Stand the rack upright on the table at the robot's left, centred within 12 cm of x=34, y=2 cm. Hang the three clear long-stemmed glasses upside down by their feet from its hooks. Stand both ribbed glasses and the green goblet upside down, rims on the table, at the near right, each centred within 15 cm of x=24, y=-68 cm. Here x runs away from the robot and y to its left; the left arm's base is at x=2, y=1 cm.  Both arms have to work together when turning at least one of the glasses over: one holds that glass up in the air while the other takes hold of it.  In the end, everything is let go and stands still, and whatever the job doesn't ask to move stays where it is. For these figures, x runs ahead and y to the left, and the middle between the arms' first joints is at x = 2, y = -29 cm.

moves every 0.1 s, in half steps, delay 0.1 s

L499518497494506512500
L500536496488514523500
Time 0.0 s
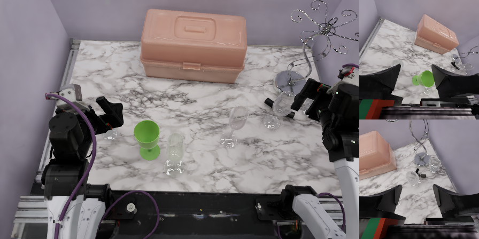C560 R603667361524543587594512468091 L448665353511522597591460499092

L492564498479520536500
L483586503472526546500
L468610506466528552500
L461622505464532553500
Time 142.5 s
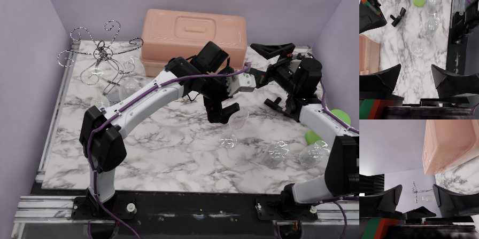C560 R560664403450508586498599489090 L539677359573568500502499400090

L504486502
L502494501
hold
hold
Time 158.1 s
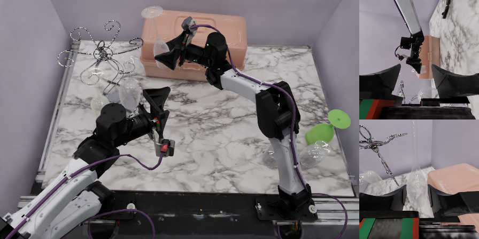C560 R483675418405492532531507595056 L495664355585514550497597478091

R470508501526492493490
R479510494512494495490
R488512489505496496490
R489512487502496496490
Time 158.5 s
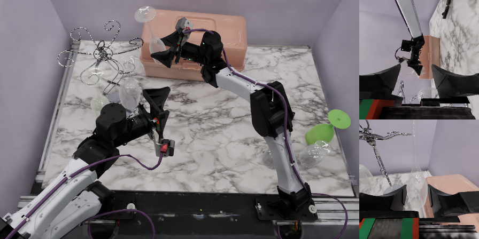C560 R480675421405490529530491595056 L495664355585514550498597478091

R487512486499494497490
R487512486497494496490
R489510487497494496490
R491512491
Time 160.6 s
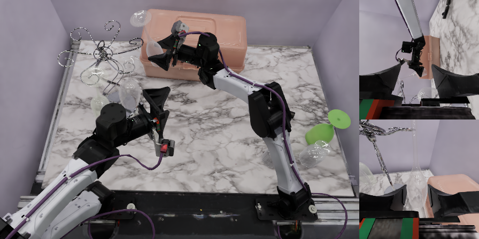C560 R477677418404493528529490595056 L495664355585514550498597478091

R443494453497500496490
R456494468
R464490482
R472468485504506505490
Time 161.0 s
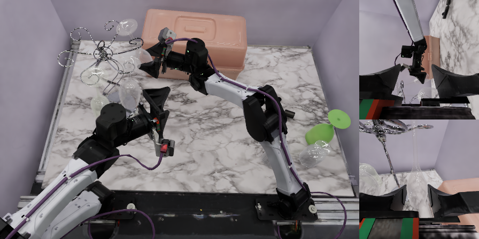C560 R468679411403496525526492596056 L495664355585514550498597478091

R472448484507506508490
R474438471509504509490
R480430460509504509490
R487426455512502511490
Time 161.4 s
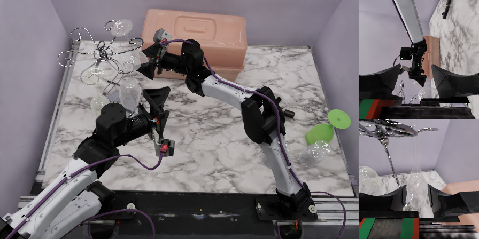C560 R464678408404495527527492596056 L495663355585513550498597478091

R497422453520502515490
R508426457524502515490
R514430464527502514490
R518430473527504514490
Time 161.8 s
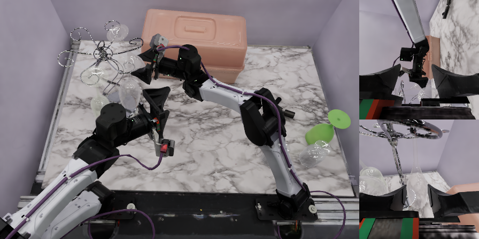C560 R462678404404494526526489596056 L495663355585513550498598478091

R522432475525504513490
R525430477519504512490
R530426477513504514490
R531420480511502514490
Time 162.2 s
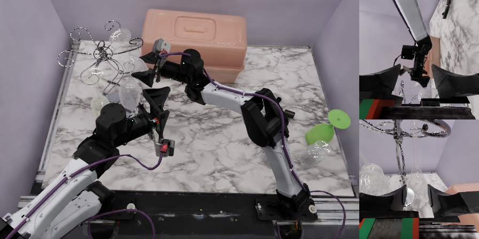C560 R464678402404492526527485595056 L495663355585513550498598478091

R534418482510502516490
R532422485507502517490
R531428482504502518490
R534434486504502518490
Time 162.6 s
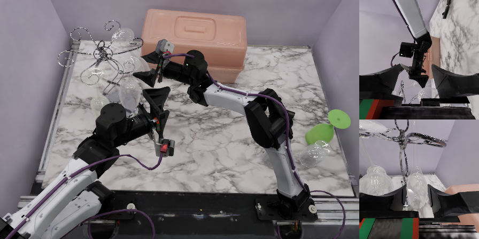C560 R466675400404489525527484595056 L495663355585513550498598478091

R536436487502502519490
R532462494498502517490
R526484498494500515490
R522482500494500517490
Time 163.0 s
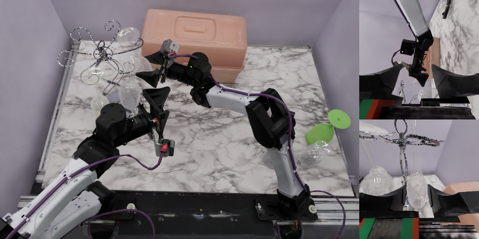C560 R469675400405486526528487595056 L495663355585513550498598478091

R521478499494500517490
R516490504494500515490
R512506508493500510490
R510512507495500506490
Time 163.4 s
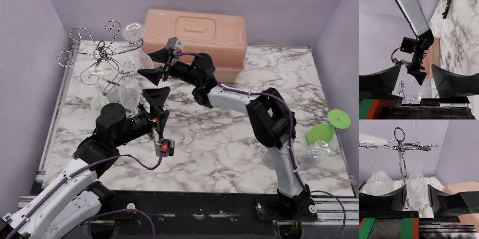C560 R470672400406480527529490595056 L495663355585513550498598478091

R506518505494500504490
R505514503
R504506500
R505502498
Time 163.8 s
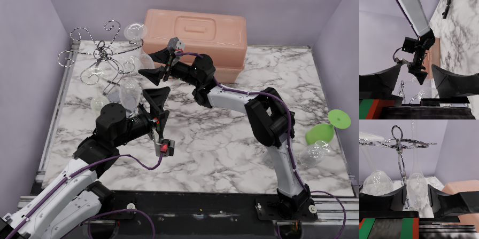C560 R471673401406479527529492595056 L495663355585513550498598478091

R505504498
R504506500
R504508500
R504510500
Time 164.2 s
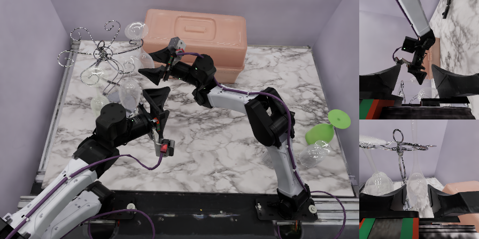C560 R471672401406478527529492595056 L495663355585513550498598478091

R502512501
R500508500
hold
hold
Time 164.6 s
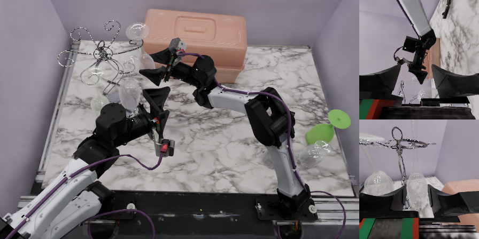C560 R472674401406478527529494595056 L495663355585513550498598478091

hold
R499498506499502502490
R498496513497502505490
R493496514496502507490
R488494514495502509490
R485482512499502511490
R483464511502502514490
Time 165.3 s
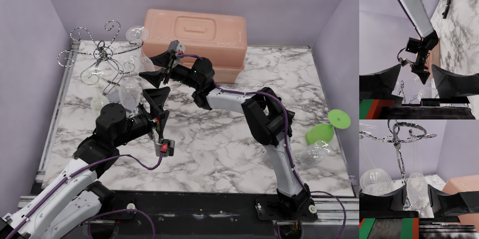C560 R471679402406480528529498596056 L495663355585513550498598478091

R482452513504504518490
R484450514503506520490
R474464511504504518490
R465480507503504515490
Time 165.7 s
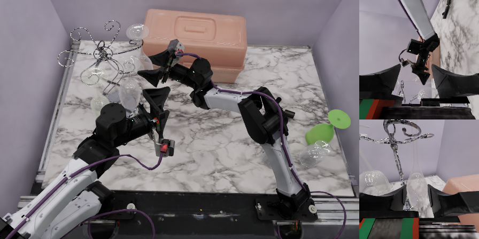C560 R469678404407476529529500596056 L495663355585513550498598478091

R469478500503502511490
R476474490503502508490
R486460484503502508490
R493450483504504509490
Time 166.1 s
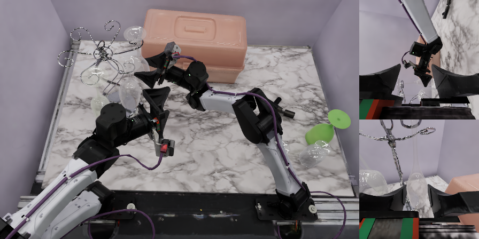C560 R466681404408475529529502596056 L495663355585513550498598478091

R495468484501504507490
R496488482497502505490
R495508479494502504490
R492520480493500501490
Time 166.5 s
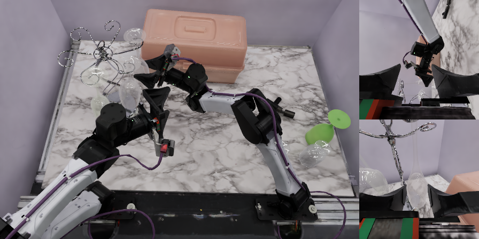C560 R466683403408476530530504595056 L495663355585513550498598478091

R493510483
R491506486
R492506489
R490506488
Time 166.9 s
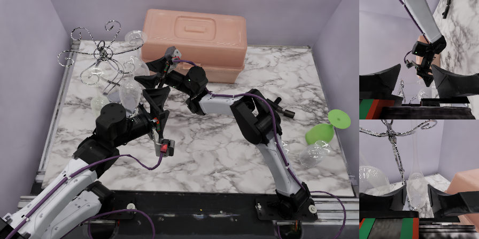C560 R467684402408475530530505595056 L495663355585513550498598478091

R491506491
R491506491
R491506491
R491506491
R493506492
